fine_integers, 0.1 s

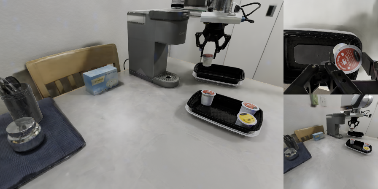R 620 -312 125, 0 1 -100, 95 31 0, 49. Camera 396 412 357, 55 -65 -53, -76 -65 0
62046,-31241,12517,-18389,-25360,-85,4929

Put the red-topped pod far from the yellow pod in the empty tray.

63334,-32298,11798,-18214,-25494,-22,917
